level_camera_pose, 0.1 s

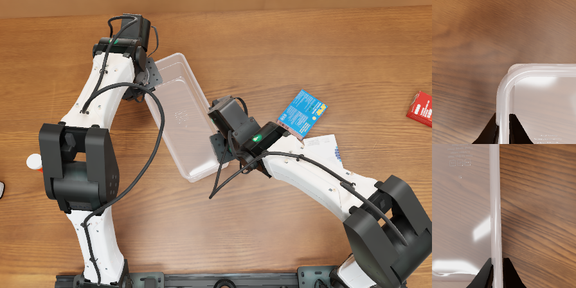R 21 815 298, -25 89 39, 90 7 43, 8. L -186 820 435, -6 97 24, 90 -5 43, 8. Camera 907, 0 94 33, 100 0 0
R505704324475589539590507543008 L453705359494597524590495543008

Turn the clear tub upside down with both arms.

R505704324475589539590507543003 L453705359494597524590495544003
